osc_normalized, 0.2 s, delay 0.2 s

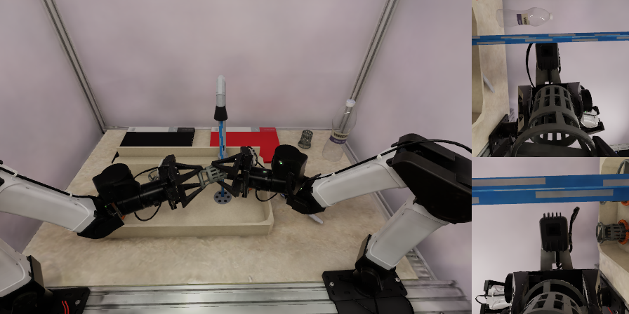R 227 -26 213, 30 95 -1, -1 0 -100, 46. L 207 20 209, 32 -95 7, -2 7 100, 58. Camera -199 -35 638, 75 -7 -66, -7 -100 2

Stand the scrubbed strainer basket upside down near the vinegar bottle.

[0.000, 0.000, 0.000, 0.000, 0.000, 0.000, 0.99, 0.000, 0.000, 0.000, 0.000, 0.000, 0.000, 0.48]
